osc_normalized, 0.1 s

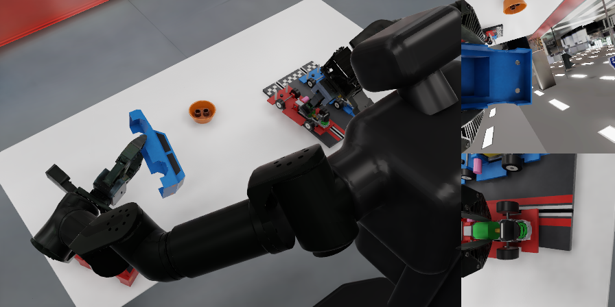R 443 -214 52, 41 4 -91, -10 99 -1, 24. L 500 245 192, 34 -93 16, -35 3 94, 80. Camera -280 566 1170, 51 -36 -78, -59 -81 -1

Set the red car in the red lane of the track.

[0.005, -0.038, 0.000, 0.001, 0.006, -0.016, 0.75, 0.000, 0.000, 0.000, 0.000, 0.000, 0.000, -0.42]
